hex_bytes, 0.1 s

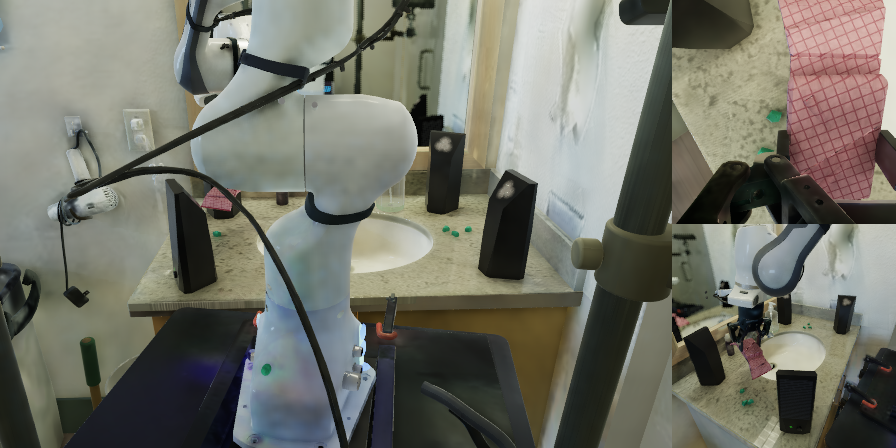R -225 365 1119, -7 99 13, 92 12 -38, 60. Camera 526, 0 40 91, 100 0 0

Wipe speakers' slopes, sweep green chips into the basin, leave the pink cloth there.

7E982A8127D77D376DC4F
